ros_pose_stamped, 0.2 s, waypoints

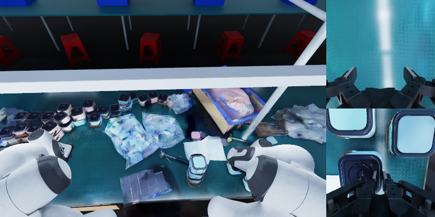R 294 -503 96, 1 -1 -100, -100 0 -1, 9. L 361 561 140, 0 -1 -100, -100 7 0, 85. Camera -61 11 1114, 65 -4 -76, -5 -100 1
right_pose: {position: {x: 0.2939, y: -0.5030, z: 0.0960}, orientation: {x: -0.705, y: 0.709, z: -0.007, w: 0.002}}
right_gripper: {position: 0.0090}
left_pose: {position: {x: 0.3605, y: 0.5606, z: 0.1401}, orientation: {x: 0.681, y: -0.733, z: 0.002, w: 0.002}}
left_gripper: {position: 0.0846}

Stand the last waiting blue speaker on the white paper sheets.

right_pose: {position: {x: 0.2983, y: -0.5058, z: 0.0875}, orientation: {x: -0.706, y: 0.708, z: 0.002, w: 0.001}}
right_gripper: {position: 0.0000}
left_pose: {position: {x: 0.3607, y: 0.5605, z: 0.1401}, orientation: {x: 0.677, y: -0.736, z: 0.002, w: 0.002}}
left_gripper: {position: 0.0848}
